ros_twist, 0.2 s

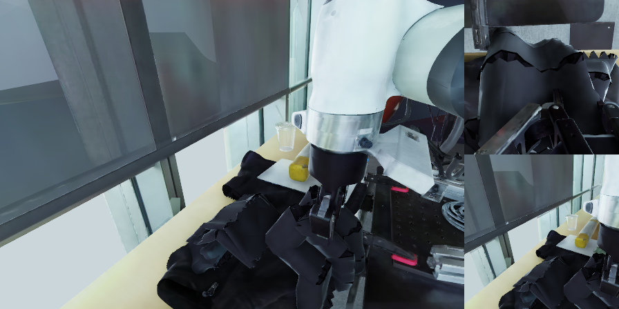R 396 260 151, 2 0 -100, -1 100 0, 32. Camera 341 578 444, 54 -73 -41, -82 -56 -9

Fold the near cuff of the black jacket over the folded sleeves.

twist: {linear: {x: 0.006, y: -0.001, z: 0.060}, angular: {x: 0.00, y: 0.09, z: 0.01}}
gripper: {position: 0.000}
